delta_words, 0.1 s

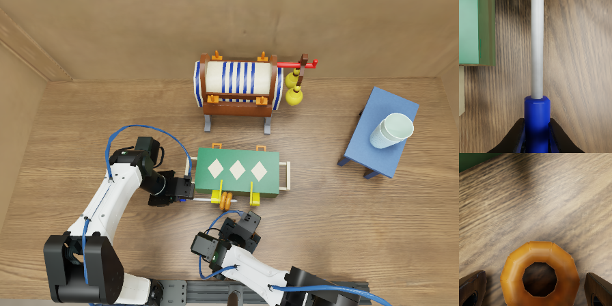R 17 848 36, 25 87 43, 86 0 -51, 69. L -188 777 125, 34 92 -19, -7 -18 -98, 16. Camera 869, -3 94 33, 100 3 0

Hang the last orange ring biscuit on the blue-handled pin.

R right 6 down 3 away 2 tipright 1 open 1 L right 0 close 16
